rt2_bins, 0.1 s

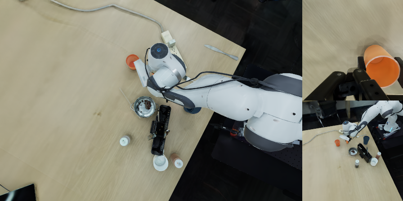R 663 20 41, 0 0 -100, 75 -67 0, 40. Camera 585 283 1034, 3 -11 -99, -90 -44 2

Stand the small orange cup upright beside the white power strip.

0 124 128 135 128 128 128 255
